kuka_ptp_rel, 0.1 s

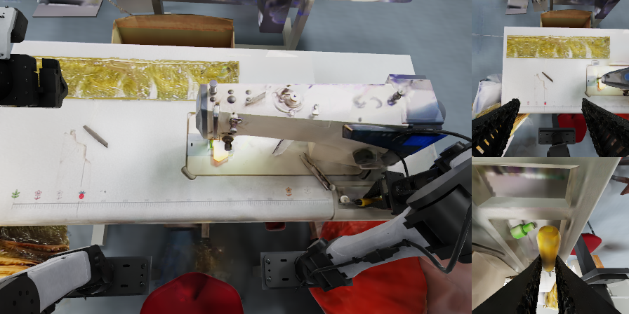R joints -57 107 62 -63 -11 30, 154 -409 12, -2 37 -93, -100 -1 2, 21. L joints 12 78 98 -83 6 10, 279 273 302, 46 -1 -89, 0 -100 1, 94. Camera -2 -2 723, 36 -9 -93, -4 -100 9

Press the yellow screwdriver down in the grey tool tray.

R: PTP_REL {A1 0.06, A2 -0.04, A3 -0.07, A4 0.09, A5 -0.02, A6 0.06}
R: GRIP(0.0)
